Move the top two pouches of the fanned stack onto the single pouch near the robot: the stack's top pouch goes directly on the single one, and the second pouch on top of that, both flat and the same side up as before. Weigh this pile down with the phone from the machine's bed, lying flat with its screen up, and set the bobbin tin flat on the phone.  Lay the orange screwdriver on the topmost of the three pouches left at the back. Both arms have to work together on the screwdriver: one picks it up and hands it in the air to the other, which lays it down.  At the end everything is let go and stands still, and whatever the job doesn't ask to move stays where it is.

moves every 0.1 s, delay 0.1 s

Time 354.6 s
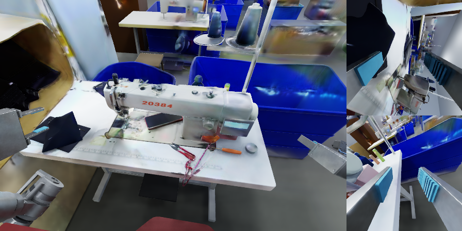C546 R614612335498540592591539485044e616618212 L372611364530539587509408538074e401614282 E509546

L549506564504509496500e504494511
L555510561503509498500e504494512
L560514556501508499500e504493512
L562516548501508500500e505493512
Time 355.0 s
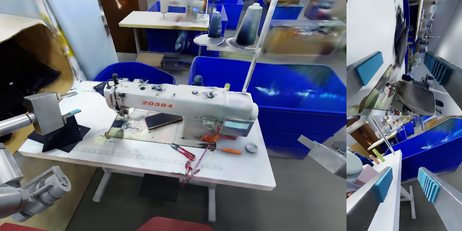C546 R614612335498540592591539485044e616618212 L395615395545532584509405531074e403611287 E509546

L560518539501507502500e505494511
L556520532500506503500e505494510
L548518524500505504500e505494509
L539515517500503504500e504496507
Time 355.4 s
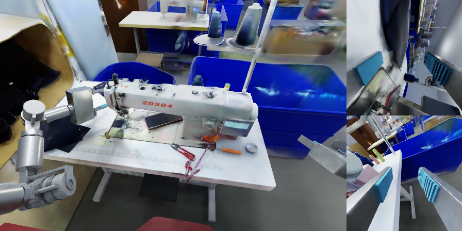C546 R614612335498540592591539485044e616618212 L420623411552533579514406530074e405609292 E509546

L529511511501502503500e503497505
L516507506e502498503
L506502502e500498502
hold
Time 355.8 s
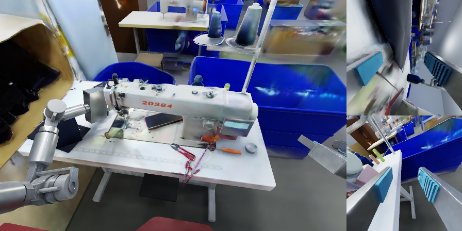C546 R614612335498540592591539485044e616618212 L430628415552534578519406529074e407607293 E509546

hold
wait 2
L505502507e500495507
L514505520e502485517
L519507526e504478524
